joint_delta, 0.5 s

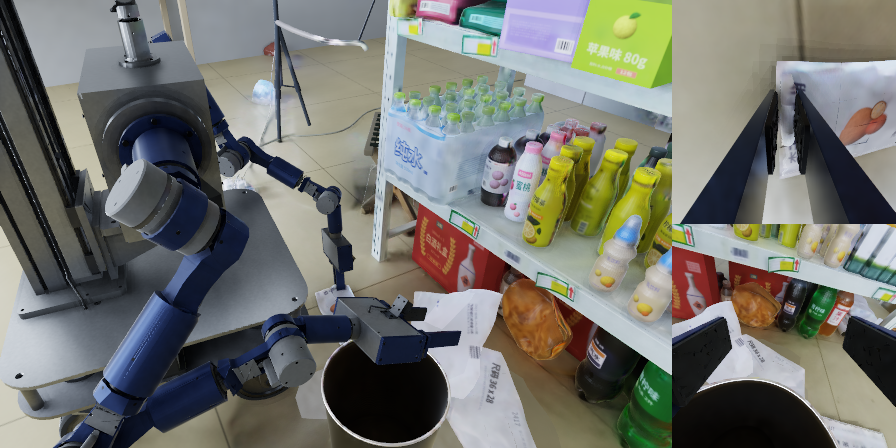R joints -138 69 121 -146 34 33 -13, 391 -401 382, 94 -1 -34, 9 -96 27, 86. L joints -113 -104 131 -38 -17 58 -33, 425 126 27, -1 -20 -98, -4 -98 20, 10. Camera 6 -865 998, 31 76 -56, 93 -38 0

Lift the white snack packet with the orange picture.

L547525479254549677284490
